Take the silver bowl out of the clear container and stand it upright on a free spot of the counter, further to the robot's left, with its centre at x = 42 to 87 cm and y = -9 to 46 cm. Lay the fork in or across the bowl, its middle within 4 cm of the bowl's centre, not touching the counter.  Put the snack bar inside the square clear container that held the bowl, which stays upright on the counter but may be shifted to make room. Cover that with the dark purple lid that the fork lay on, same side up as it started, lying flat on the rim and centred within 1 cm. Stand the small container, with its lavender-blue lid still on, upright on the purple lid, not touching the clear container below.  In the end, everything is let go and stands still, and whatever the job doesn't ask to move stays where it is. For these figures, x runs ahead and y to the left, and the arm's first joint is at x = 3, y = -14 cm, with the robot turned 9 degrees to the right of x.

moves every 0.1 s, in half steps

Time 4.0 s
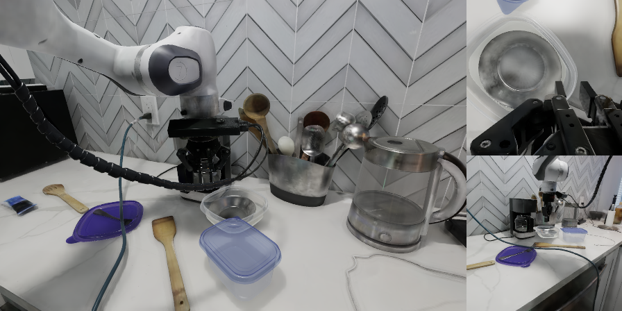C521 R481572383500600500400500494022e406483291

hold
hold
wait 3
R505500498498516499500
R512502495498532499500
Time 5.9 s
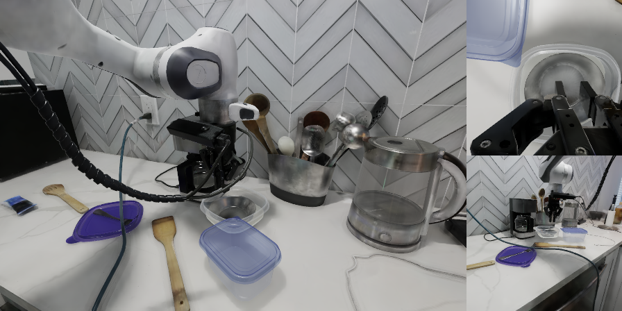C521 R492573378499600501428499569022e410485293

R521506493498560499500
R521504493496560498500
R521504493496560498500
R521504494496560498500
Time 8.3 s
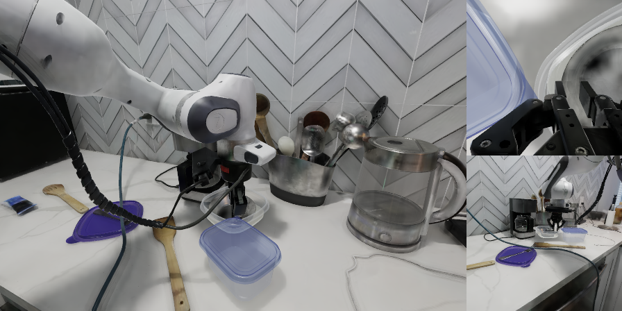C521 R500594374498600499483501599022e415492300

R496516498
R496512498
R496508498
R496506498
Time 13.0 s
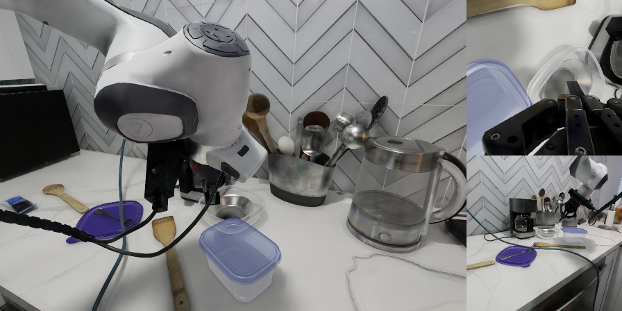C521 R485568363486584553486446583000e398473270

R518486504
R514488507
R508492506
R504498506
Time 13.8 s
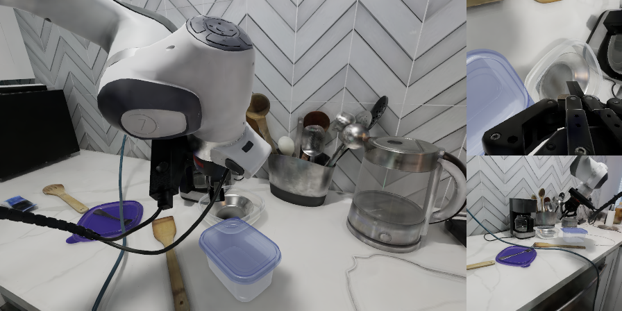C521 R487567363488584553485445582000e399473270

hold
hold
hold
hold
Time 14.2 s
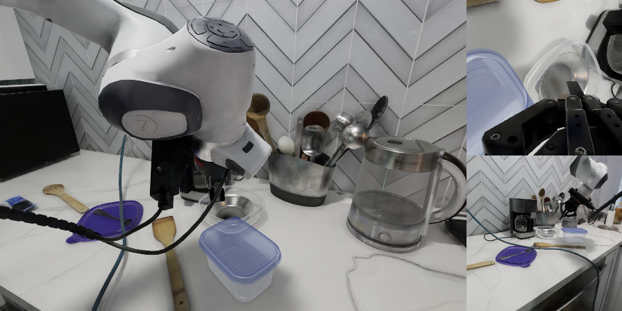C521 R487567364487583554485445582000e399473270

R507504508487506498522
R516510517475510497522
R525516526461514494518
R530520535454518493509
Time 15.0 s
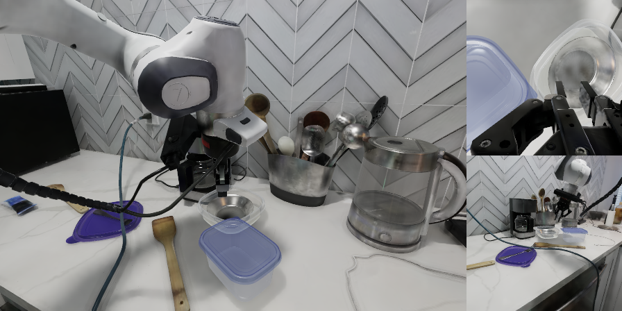C521 R493571371496596526493474596022e404477280

R531514519462516495500
R522508509472512498500
R520504505475512497500
R518502500475512497500
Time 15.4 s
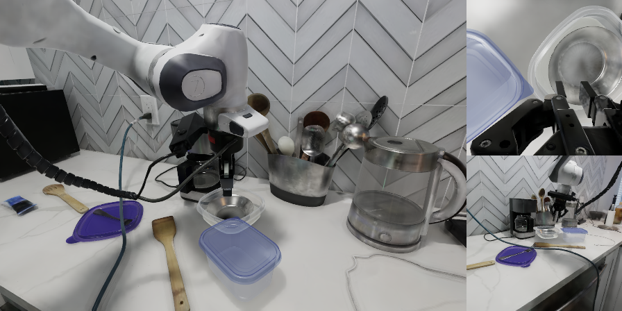C521 R496573374498599515498484599022e408481287

R517502502473512496500
R515504505472510493500
R515504505474510494500
R513502502478508494500
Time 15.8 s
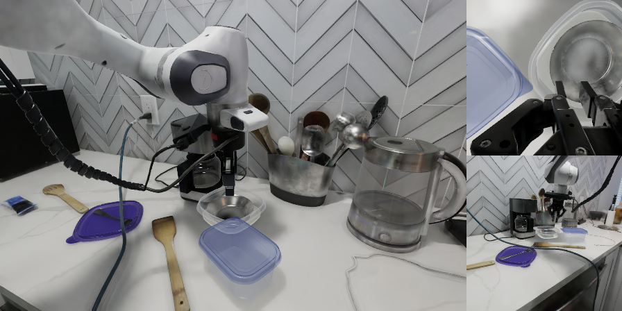C521 R497574376499600507501493600022e410484291

R511500496485506495500
R509496491487506496500
R506494487488506497500
R504492487489506495500
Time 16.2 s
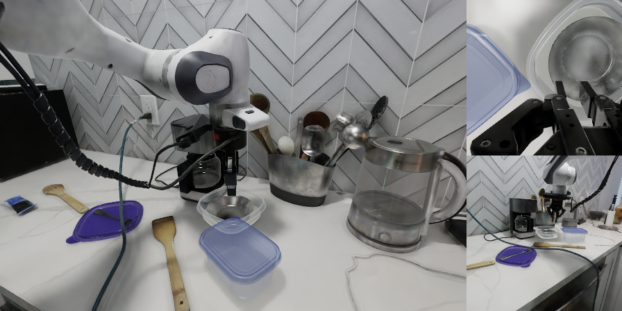C521 R498574376500600505502496600022e411486293

R502492487491504496500
R500494491493504496500
R498498495
hold
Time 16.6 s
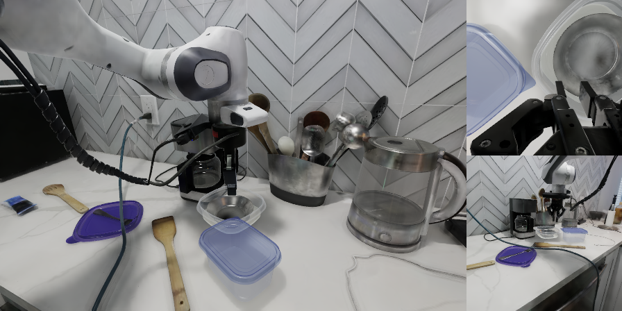C521 R498573375501600501504499600022e411486294

hold
hold
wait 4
R499522502
R499542502500496500500
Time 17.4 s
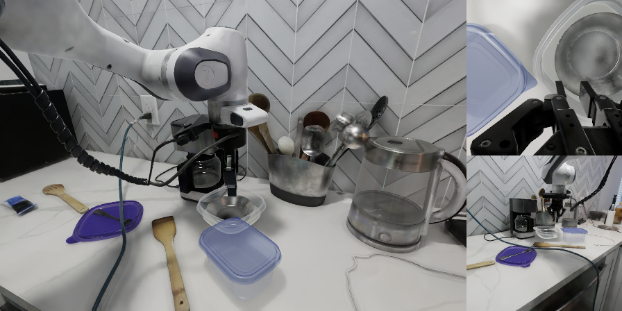C521 R498574375501600500504500600022e411486294

R501558503
R501568503
R502568505
R500562504505496498500
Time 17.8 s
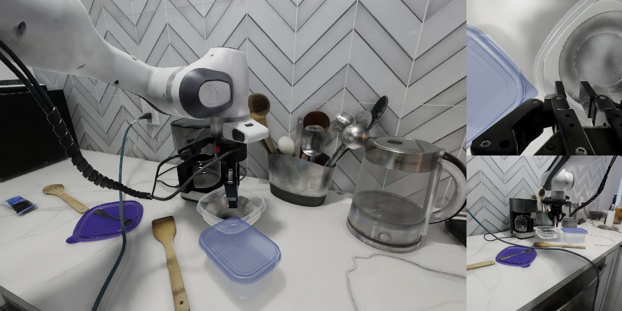C521 R499583374501600498504502600022e412488296

R498550504505496498500
R496542503507496499500
R495536502507496499500
R495532502507496499500
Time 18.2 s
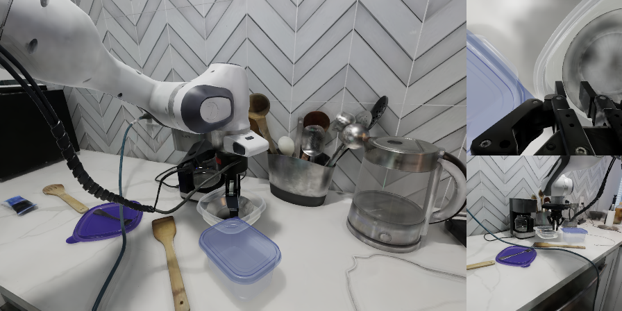C521 R499589374501600498504502600022e413490297

R494524504506496501500
R494522504506496501500
R495520506507496499500
R495522506507496499500
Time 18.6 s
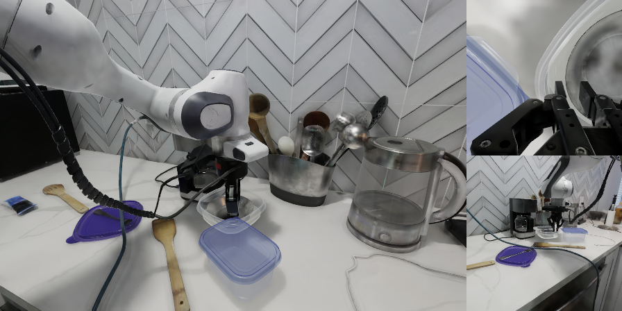C521 R499592373501600497504503600022e413490298

R495522506509496500500
R495524506509496500500
R495522506508496502500
R495516506508496502500
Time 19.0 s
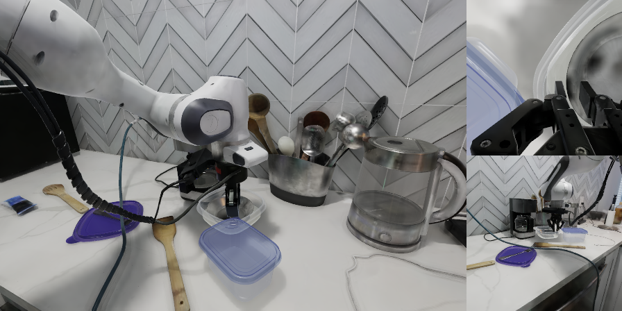C521 R499595373502600497504503600022e413490298

R495510506508496502500
R496506509509496500500
R496504509509496500500
R494504508508496502500
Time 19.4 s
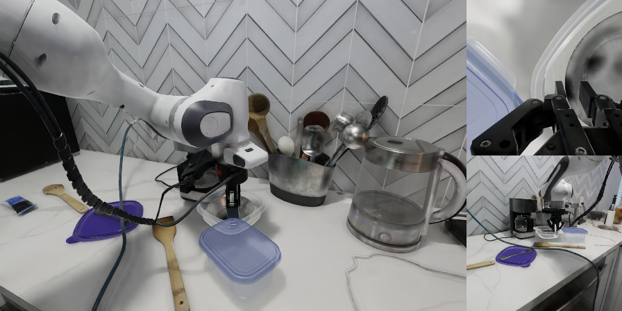C521 R499596374502600498503502600022e414491299

R493504505508498502500
R495500502
R496498498
R495494496
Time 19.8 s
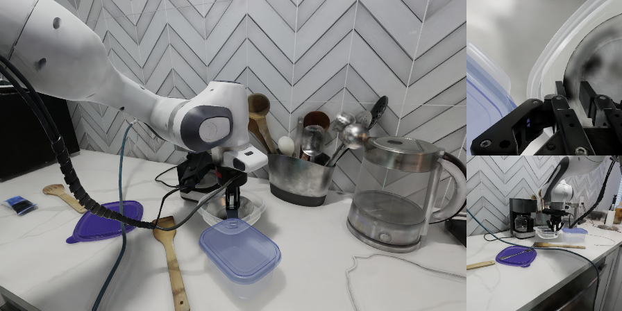C521 R499597374502600501503499600022e414490298

R495492496
R496492498
R496496498
hold
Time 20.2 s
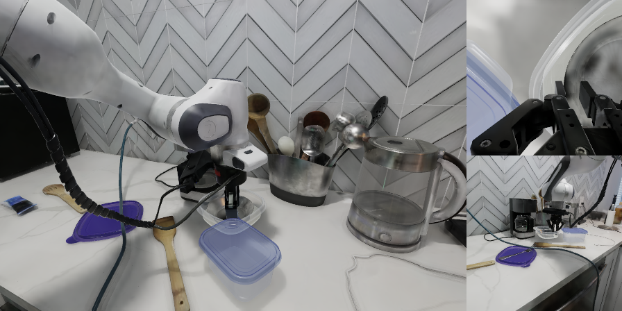C521 R498596374501600502503498600022e413490297

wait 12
R497500501497500501500
R493500501
R489500499
R485500499495502502500
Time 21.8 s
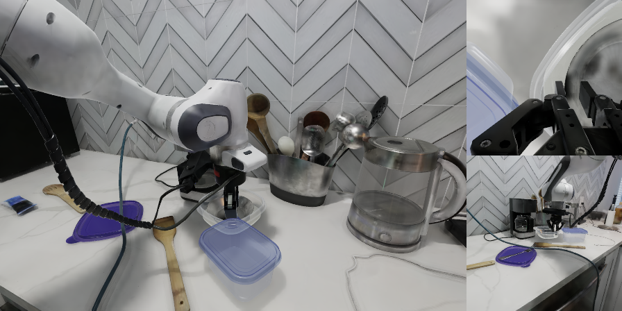C521 R498596374501600501502499600022e413489297

R485500495495502502478
R487500491495502502478
R487500489495502502482
R488502488495502502489
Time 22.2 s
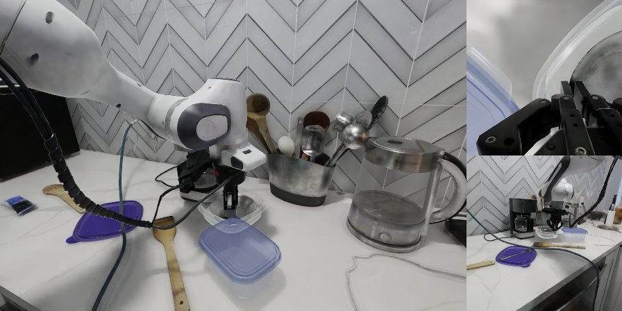C521 R497596374501600502502498600010e413489297

R487484485505502503490
R487466485519502503490
R485442481532502502490
R483426476542500501490
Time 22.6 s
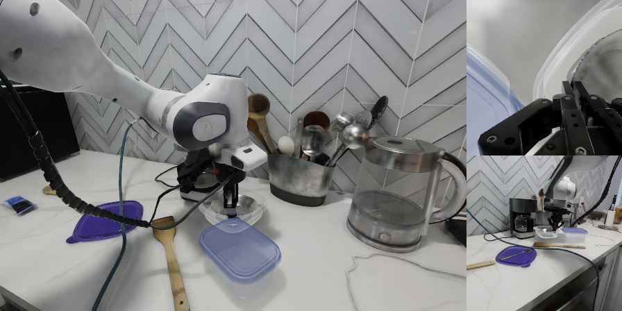C521 R498591375501599511504489599007e411486293

R475412470549498500492
R467406468552498499494
R460406467554498500500
R458404468555498498500
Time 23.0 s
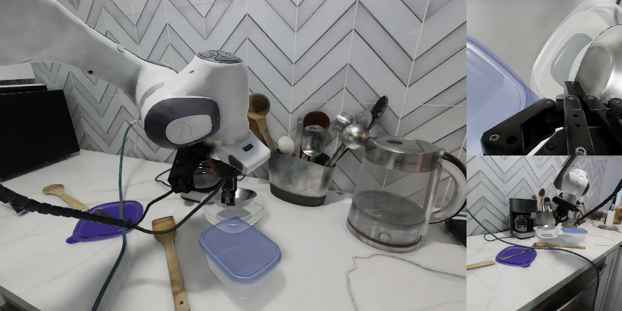C521 R497579373501593537504463593003e406479282

R452412466553496497500
R448420461549494495497
R433438450533484496497
R422452442519474498497
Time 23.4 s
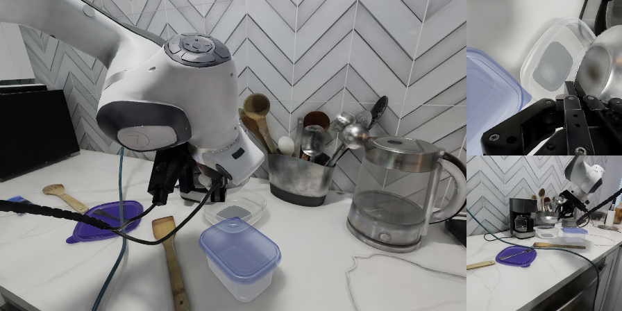C521 R491568367500582557500443582003e398473271

R413466437509468500497
R404472437505466503497
R403478435504464502497
R404480433504464502497
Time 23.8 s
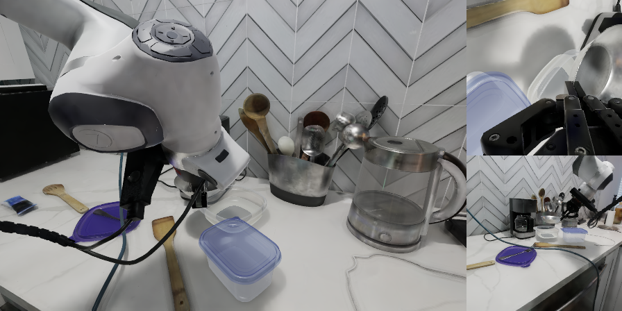C521 R480566360492581559488441580003e391471263

R403482430502462501497
R404482428500462500497
R401484434500460500497
R398484439500460500497
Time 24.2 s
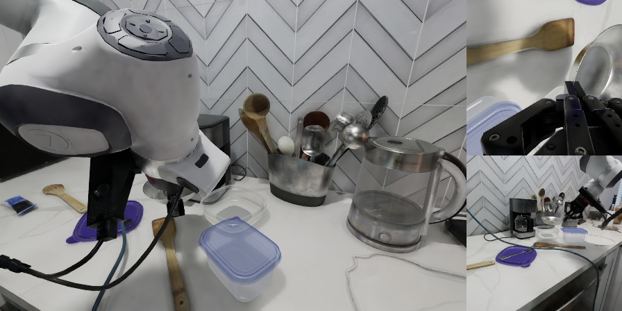C521 R467565352481580557474440576003e385470255

R394486448500460500497
R393488454498458499497
R391490467498458499497
R390492480498458499497
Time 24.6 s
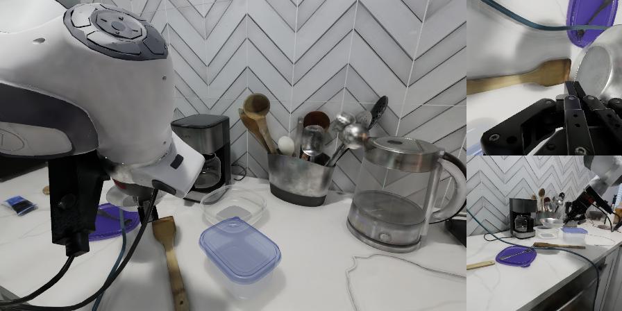C521 R453564347470580553460440569003e379470250

R389494495498458499497
R391496505498458499497
R395496515498458499497
R398498522498460499497
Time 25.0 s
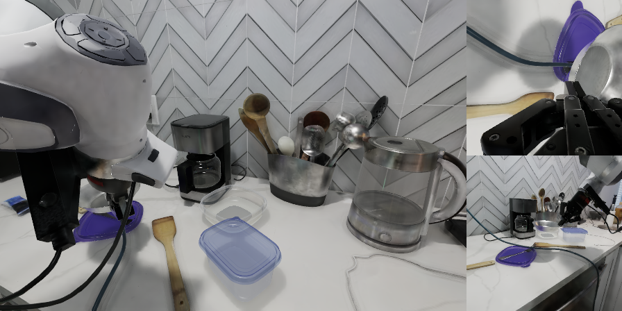C521 R438565349461580546448439560002e377470247

R403498526498460499497
R404498529498462499497
R407498530498462499497
R408498533498462499497
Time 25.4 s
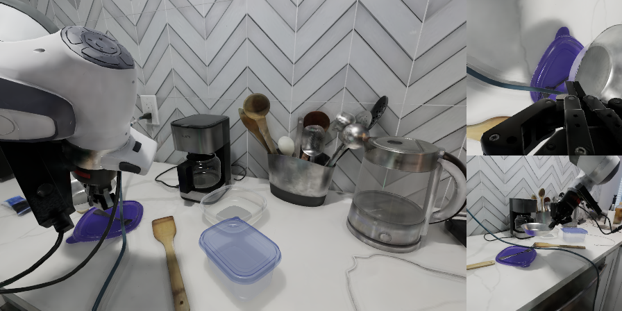C521 R424566354454580539438440550002e376470248

R410500534498462499497
R411500537497464501497
R414502540497464501497
R414500545499462502497
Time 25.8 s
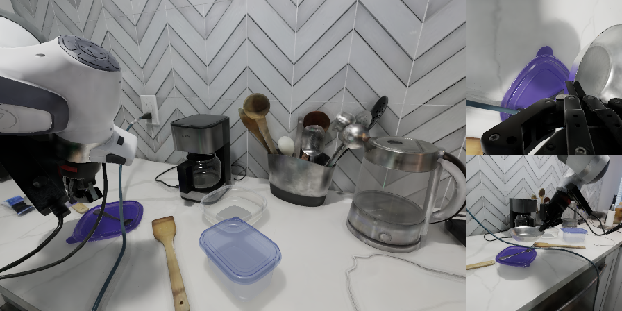C521 R410567359449581530429441539002e377470249

R416498548498462504497
R415496552498462504497
R416496554498464504497
R415496556498464504497
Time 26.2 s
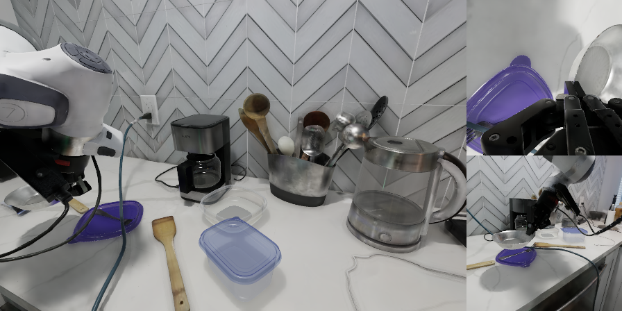C521 R397568365446581521423442527002e378470253

R413496555497462505497
R413496555499462506497
R416504554499460506497
R418514554497460505497
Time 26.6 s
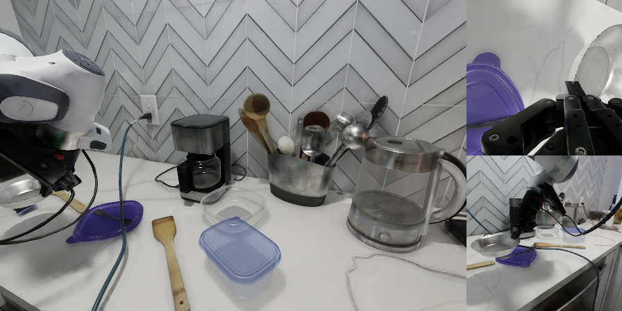C521 R384570371443581511420442513002e380470260

R430534548497466505497
R441554543497474505497
R464572533498484504497
R480580528499490502497
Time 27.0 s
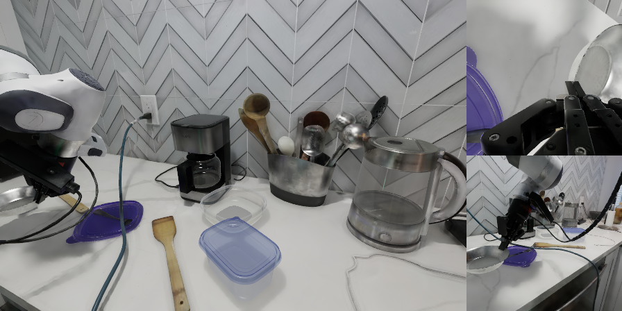C521 R376578374441581503419441504002e383471269

R490560524
R495554520
R496546518
R495544515
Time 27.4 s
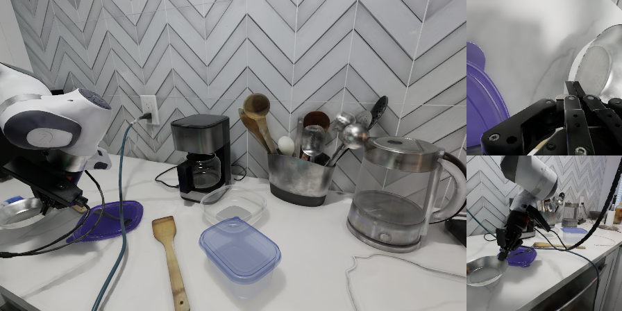C521 R376587375441581501419441503002e385472275

R494540513
R492528512
R492522512
R492518512
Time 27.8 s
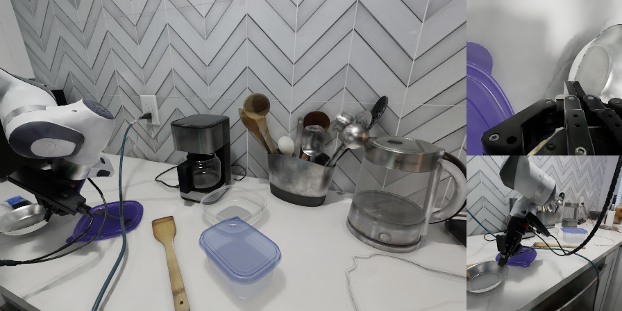C521 R376592376441581501419441503002e386473278

R493518510
R493520510
R493516510
R491518509
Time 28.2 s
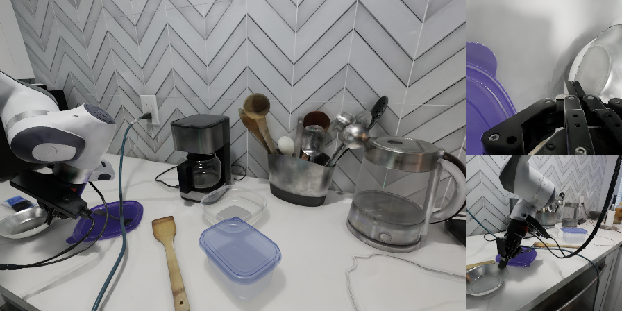C521 R376594376441581501419441503002e386474280

R491518509
R491514509
R494508508
R494504508
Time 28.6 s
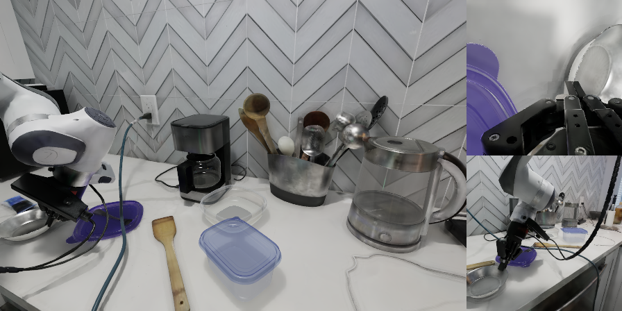C521 R376596376441581501419441503002e387474281

R494504508
R494504508
R494504508
R494502508
R497502505
R500502504
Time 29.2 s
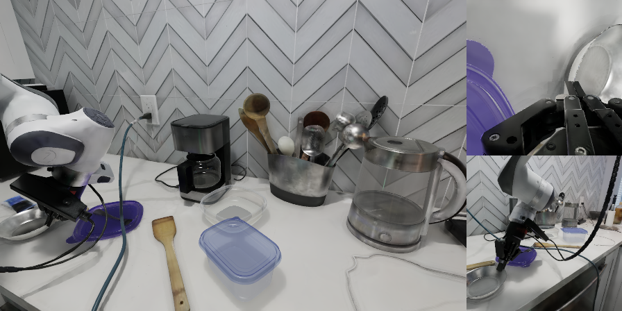C521 R374596377441581502419441502002e387474281

R503502504
R503502504
R504502502
R504502502500500500514
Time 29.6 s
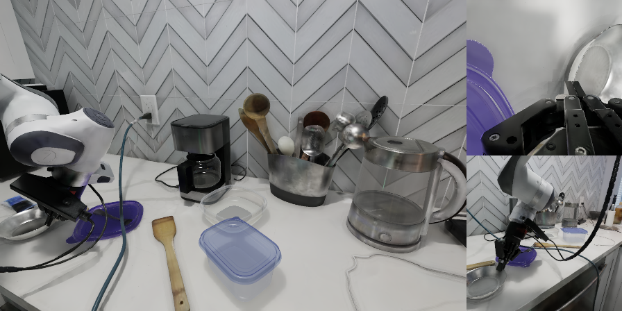C521 R374596377441580502420441502003e387474281

R504502502500500500514
R504502502500500500512
hold
R499494502
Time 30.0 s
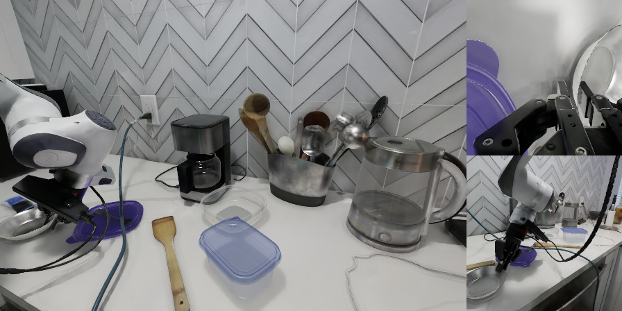C521 R375597377441580502420441503016e387474282

R499492502
R497492501
R496494498
R497496496
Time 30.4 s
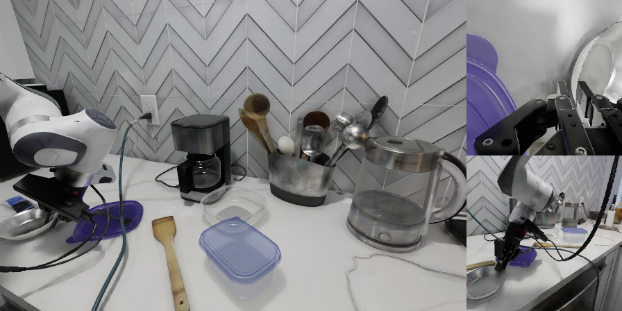C521 R375597377441581502419441502016e387474282

R498496495
R498496495
R512478495
R527458495
R537440493501496498500
R545428491502490496500
R540430486504476487500
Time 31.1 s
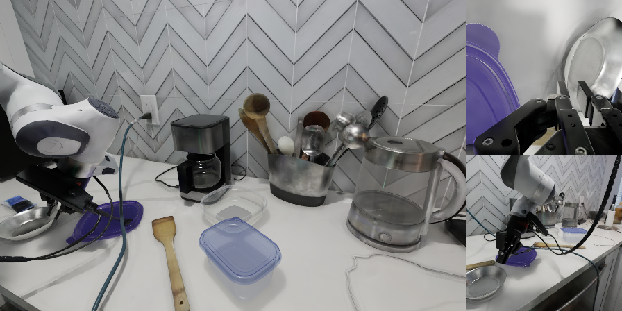C521 R379590378441581503419441499016e387473279

R534434485507466481500
R527442486509458478500
R524448487510454476500
R526458493510452474500
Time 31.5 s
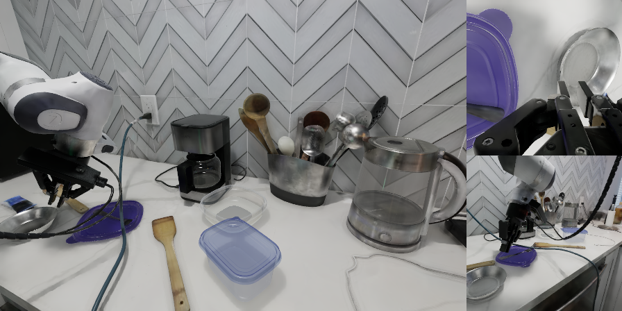C521 R382581378450586498415450480016e385472275

R530466497510452474500
R537476502511452472505
R543484508510452474505
R550494511510452474505
